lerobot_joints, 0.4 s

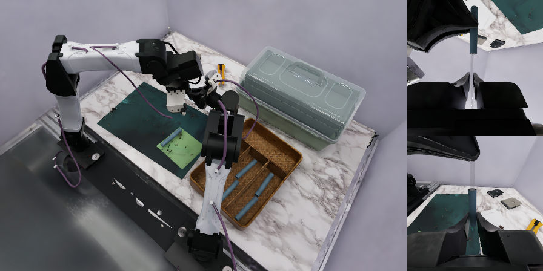R joints 27 136 76 76 -65 12, 400 70 142, -4 99 13, 100 4 4, 17. L joints -47 110 106 -69 -36 100, 384 90 249, 60 23 -76, -57 80 -20, 6. Camera -58 -349 831, 41 32 -85, 62 -79 0
{"right_j1.pos": 26.8, "right_j2.pos": 135.8, "right_j3.pos": 76.1, "right_j4.pos": 76.3, "right_j5.pos": -65.3, "right_j6.pos": 12.2, "right_grip.pos": 20, "left_j1.pos": -46.9, "left_j2.pos": 109.7, "left_j3.pos": 106.2, "left_j4.pos": -68.7, "left_j5.pos": -36.0, "left_j6.pos": 99.8, "left_grip.pos": 7}

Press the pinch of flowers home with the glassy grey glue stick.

{"right_j1.pos": 28.1, "right_j2.pos": 128.9, "right_j3.pos": 68.6, "right_j4.pos": 64.8, "right_j5.pos": -58.8, "right_j6.pos": 6.8, "right_grip.pos": 11, "left_j1.pos": -42.9, "left_j2.pos": 106.4, "left_j3.pos": 114.4, "left_j4.pos": -78.0, "left_j5.pos": -32.6, "left_j6.pos": 97.4, "left_grip.pos": 0}
